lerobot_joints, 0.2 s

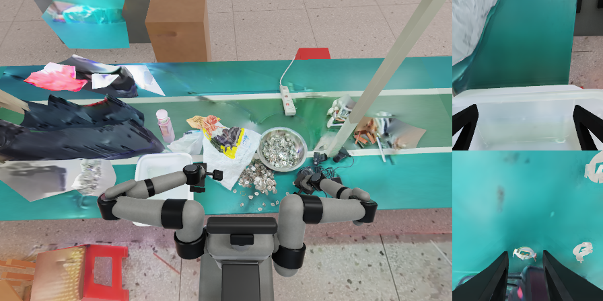R joints -38 69 -72 -95 -53 -11 -40, 340 -354 14, 13 -12 -99, 64 76 -1, 32. L joints -55 72 -75 -142 -7 58 -58, 305 170 193, 1 -1 -100, -100 4 -1, 89. Camera -159 29 1352, 48 2 -88, 0 -100 -2
{"right_j1.pos": -38.0, "right_j2.pos": 69.0, "right_j3.pos": -71.5, "right_j4.pos": -94.7, "right_j5.pos": -53.1, "right_j6.pos": -10.9, "right_j7.pos": -40.1, "right_grip.pos": 36, "left_j1.pos": -54.6, "left_j2.pos": 72.4, "left_j3.pos": -75.2, "left_j4.pos": -141.8, "left_j5.pos": -7.2, "left_j6.pos": 57.7, "left_j7.pos": -57.6, "left_grip.pos": 99}

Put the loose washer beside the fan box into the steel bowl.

{"right_j1.pos": -37.9, "right_j2.pos": 69.0, "right_j3.pos": -71.6, "right_j4.pos": -94.6, "right_j5.pos": -53.1, "right_j6.pos": -11.0, "right_j7.pos": -40.0, "right_grip.pos": 37, "left_j1.pos": -54.6, "left_j2.pos": 72.4, "left_j3.pos": -75.2, "left_j4.pos": -141.8, "left_j5.pos": -7.2, "left_j6.pos": 57.7, "left_j7.pos": -57.6, "left_grip.pos": 99}
